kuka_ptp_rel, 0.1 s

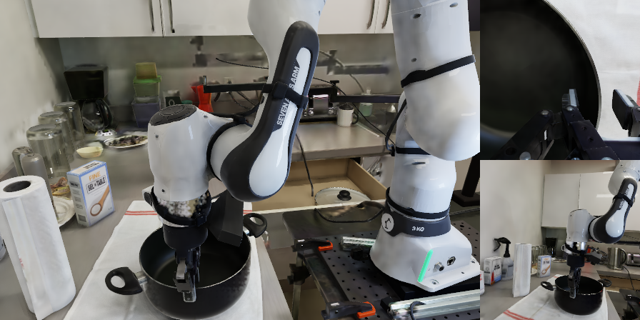R joints -24 16 25 -142 -19 154 30, -34 470 317, 2 -2 -100, -98 21 -2, 40. Camera -520 463 795, 90 -16 -41, -18 -98 0

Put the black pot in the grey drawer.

PTP_REL {A1 0.10, A2 -0.02, A3 -0.06, A4 0.03, A5 0.07, A6 -0.02, A7 -0.03}
GRIP(40.4)
